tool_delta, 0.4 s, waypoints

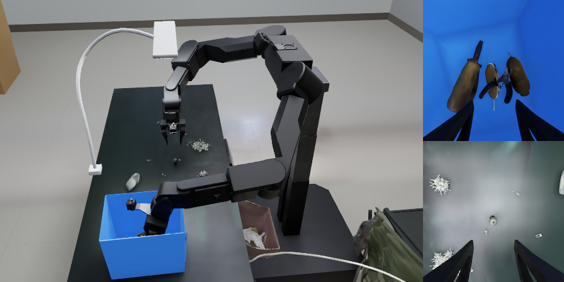R -157 937 1361, 2 97 -23, -99 0 -10, 51. L -192 961 890, -35 94 3, 6 -1 100, 52. Camera 1056, 0 56 83, 100 0 0

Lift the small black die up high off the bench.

R496502537500490501501 L527501418498511505501
